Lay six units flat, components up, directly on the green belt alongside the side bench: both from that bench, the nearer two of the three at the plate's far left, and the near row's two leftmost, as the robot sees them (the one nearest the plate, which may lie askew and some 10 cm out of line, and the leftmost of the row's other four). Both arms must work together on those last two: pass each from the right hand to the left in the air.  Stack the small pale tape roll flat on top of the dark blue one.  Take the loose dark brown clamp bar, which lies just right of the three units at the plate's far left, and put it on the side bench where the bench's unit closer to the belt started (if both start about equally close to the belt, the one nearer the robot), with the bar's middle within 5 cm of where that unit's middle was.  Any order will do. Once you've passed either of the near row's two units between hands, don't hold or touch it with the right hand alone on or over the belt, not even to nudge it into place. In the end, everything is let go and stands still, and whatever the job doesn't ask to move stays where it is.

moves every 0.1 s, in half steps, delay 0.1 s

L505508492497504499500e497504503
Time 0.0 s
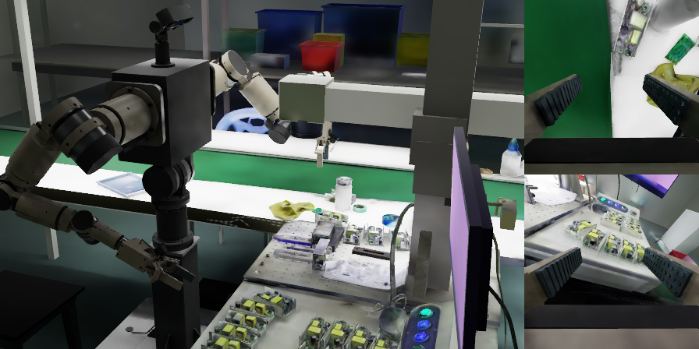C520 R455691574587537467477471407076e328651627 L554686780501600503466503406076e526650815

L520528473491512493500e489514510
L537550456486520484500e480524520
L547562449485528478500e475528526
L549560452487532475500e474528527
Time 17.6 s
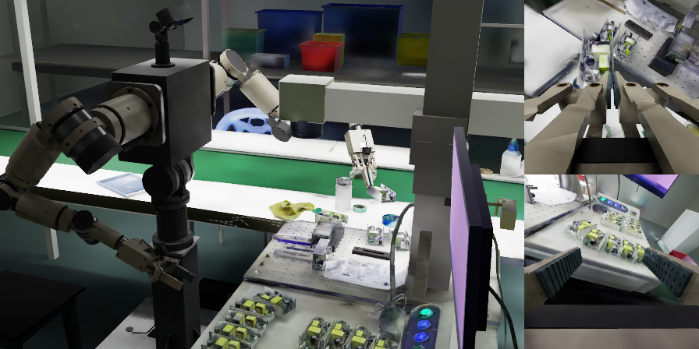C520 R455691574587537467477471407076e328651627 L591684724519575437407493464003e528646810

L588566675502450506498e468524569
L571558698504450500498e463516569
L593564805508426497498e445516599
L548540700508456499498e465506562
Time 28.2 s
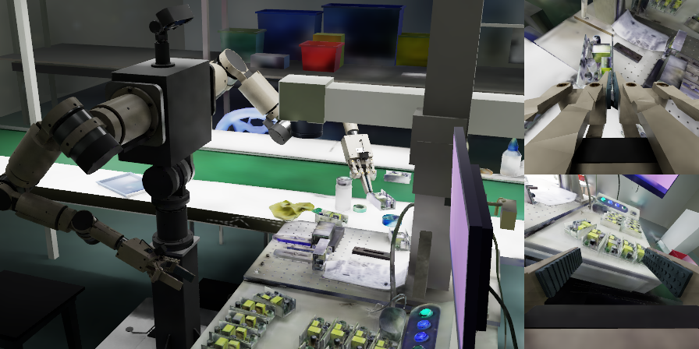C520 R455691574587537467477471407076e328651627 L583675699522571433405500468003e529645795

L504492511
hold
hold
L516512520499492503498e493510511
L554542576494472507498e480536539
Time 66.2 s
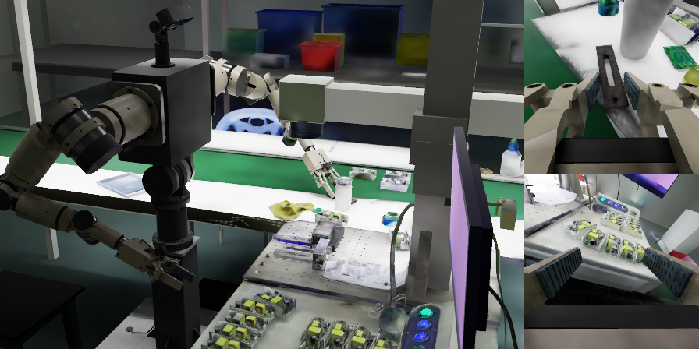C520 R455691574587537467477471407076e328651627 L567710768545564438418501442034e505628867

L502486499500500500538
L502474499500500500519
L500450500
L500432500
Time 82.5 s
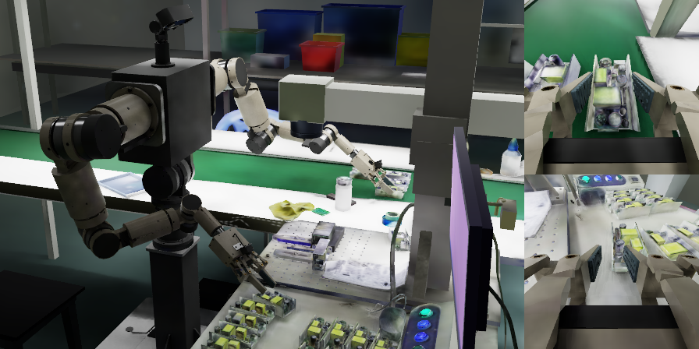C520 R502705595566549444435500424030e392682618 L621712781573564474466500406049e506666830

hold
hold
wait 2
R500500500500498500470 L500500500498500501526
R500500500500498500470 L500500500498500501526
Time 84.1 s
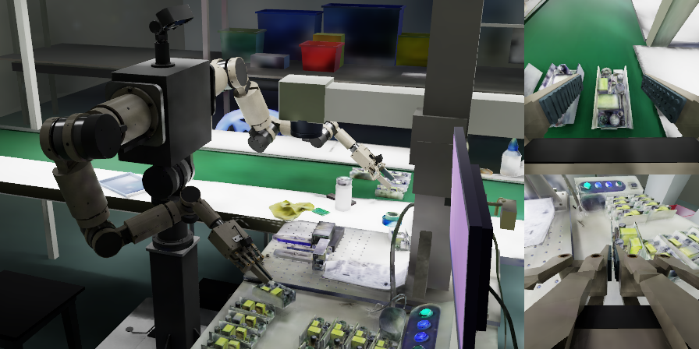C520 R502697594566550444436499423003e394682619 L621704781572564474466500406074e508663832

R530406536501484497498 L492404456504516500500
R545416554500476496498e557492492 L491404446507524502500
R556428567502468493498e556492477 L490404444509532501500
R559432568500464494498 L491404446509534501500
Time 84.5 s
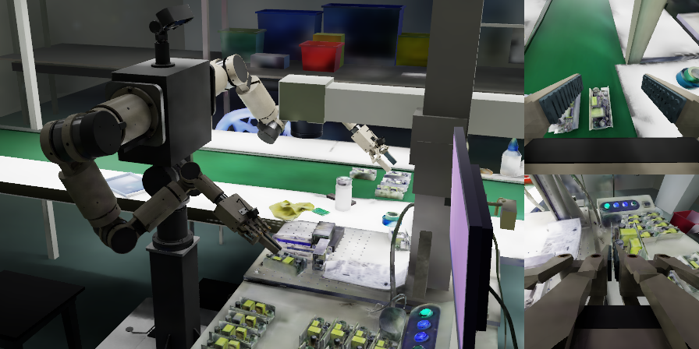C520 R509680604575549455448501415003e404680621 L619685772567566466452503412074e517653835

R559434568500466494498 L491404446509532501500
R557432569502466493498 L490404444509532501500
R557432569502466493498e570478470 L490402444509534501500
R533460537500480496498e547484472 L497442469504518500500
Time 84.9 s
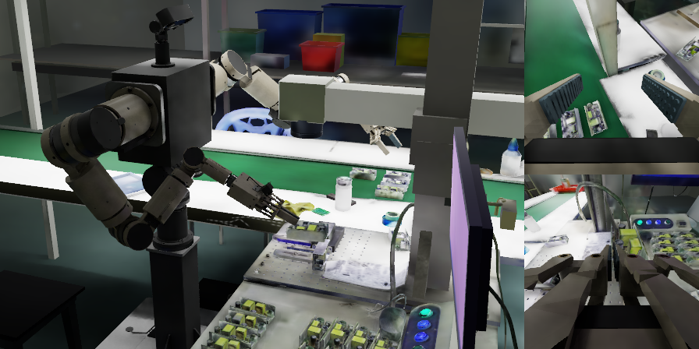C520 R522666619586546477472504404003e414678619 L616665759555570455431507428074e527637834

R508486504 L502482493
L499500498
hold
hold
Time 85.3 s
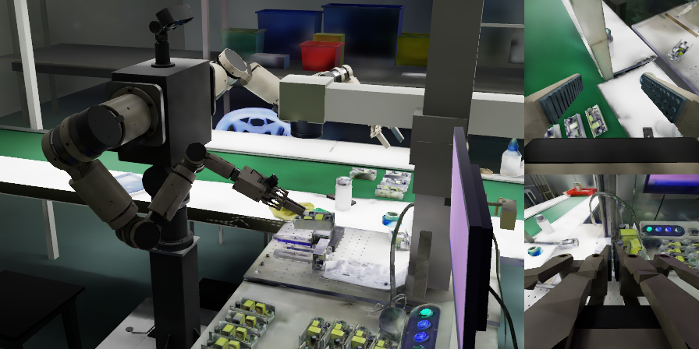C520 R525663621588544482478504403003e419676615 L616660757553571453428508431074e530632833

R504498505498498501498e504498500
R514490520496492495498e506498493
R523478540494484489498e508498480
R530472557491476486498e512496470
R534468575490468484498e516494462
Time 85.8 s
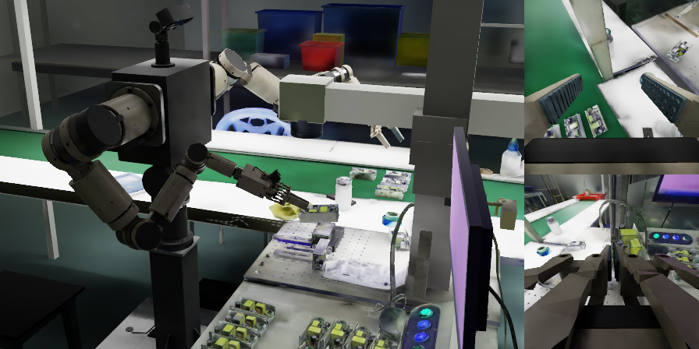C520 R528660628591539488487502401003e421675612 L616660757553571453428508431074e530632832

R531472591487462483498e518492455
R523480604485458482498e517488449
R511492611486454484498e517486443
R499506613489452487498e518482440
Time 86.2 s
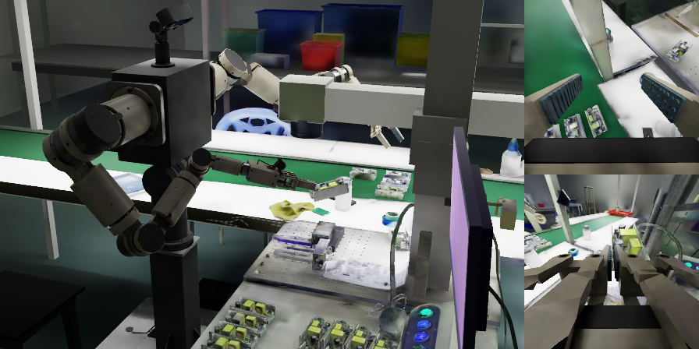C520 R534654650595527515517492402003e424673602 L616660757553571453428508431074e530632832

R487522609490452491498e518478438
R473538601492452495498e518474438
R463550586494454500498e516472439
R457558569495458504498e512470440
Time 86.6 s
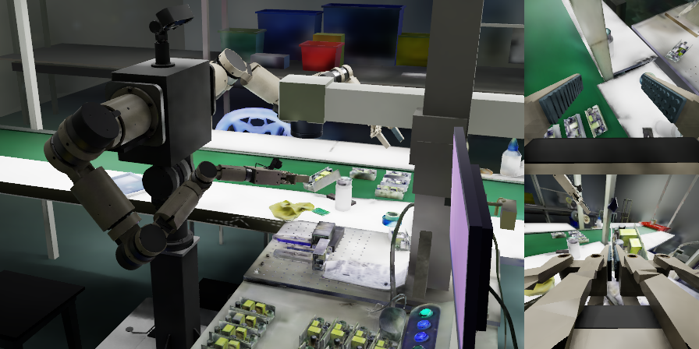C520 R529662676583524551555485418003e428668587 L616660757553571453428508431074e530632832

R451562552498462505498e509470443
R450562533499466509498e505470445
R452558515502470510498e505470449
R456550503504476511498e502470452
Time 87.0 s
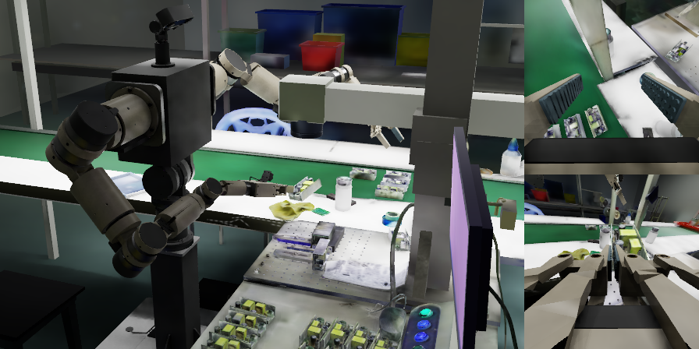C520 R519673684567528569574488434002e429662577 L616660757553571453428508431074e530632832

R464544494504482511498e500474460
R471534490503486509498e498478467
R478526487503490509498e499482473
R485516488505492507498e499486481
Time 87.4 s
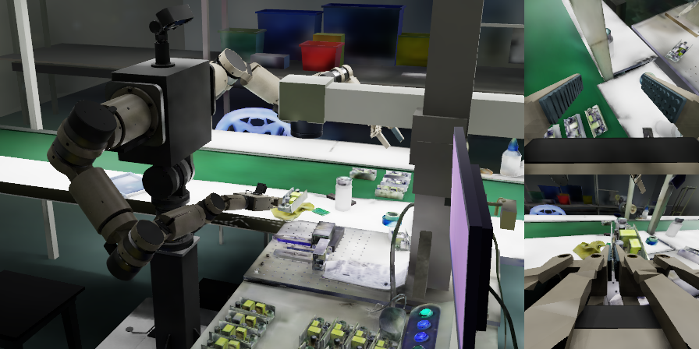C520 R511681684554530579583496444002e429657569 L616660757553571453428508431074e530632832

R491508493e498492490
R497504497e499498496
hold
hold
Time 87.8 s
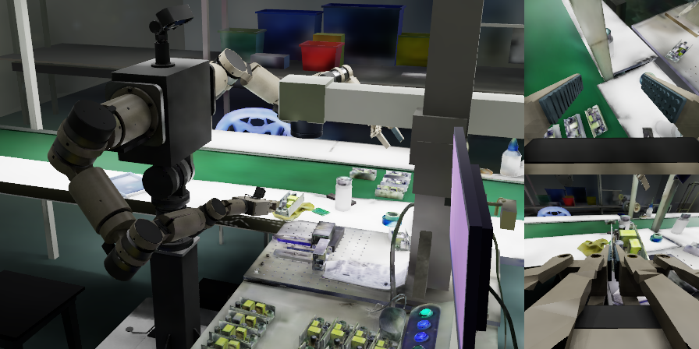C520 R509683682552530580584499446002e429656567 L616660757553571453428508431074e530632832

hold
hold
L489508483501506502500e504500492
L457530435505520509500e509508467
L410550377509538514500e516516434
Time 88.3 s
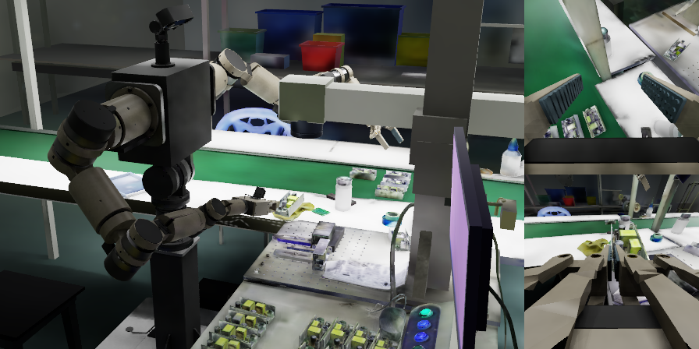C520 R509683682552530580584499446003e429656567 L613662753550572452425507434074e531632829

L364558333513554517500e519520406
L322554312514568516500e517516383
L289540309516580513500e509508367
L270524327518586508500e501498357
